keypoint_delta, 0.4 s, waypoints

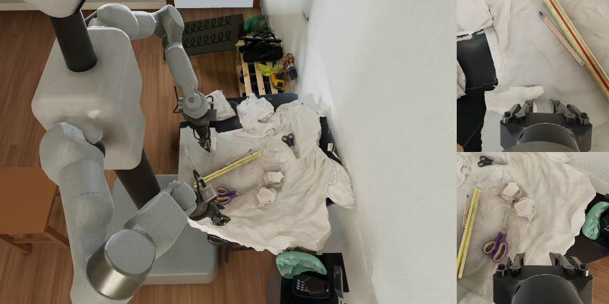R -7 1083 419, 41 88 23, 48 0 -88, 47. L -83 1224 777, 17 99 -1, -4 -1 -100, 33. Camera 1239, 0 85 53, 100 0 0

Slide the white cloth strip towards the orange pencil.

R500500500498500504502500496 L502501499500499495500499504
